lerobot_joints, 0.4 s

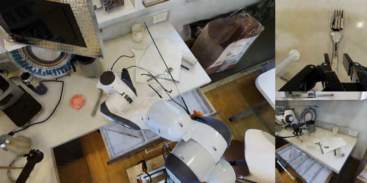R joints 43 5 -20 -125 -8 135 -60, 534 200 72, 13 -9 -99, -99 3 -14, 30. Camera 108 236 1030, 40 -15 -90, -35 -94 0
{"j1.pos": 42.7, "j2.pos": 5.2, "j3.pos": -19.9, "j4.pos": -124.8, "j5.pos": -8.4, "j6.pos": 135.2, "j7.pos": -59.8, "grip.pos": 35}

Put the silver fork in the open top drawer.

{"j1.pos": 42.6, "j2.pos": 8.4, "j3.pos": -19.8, "j4.pos": -126.3, "j5.pos": -7.4, "j6.pos": 139.8, "j7.pos": -59.8, "grip.pos": 34}
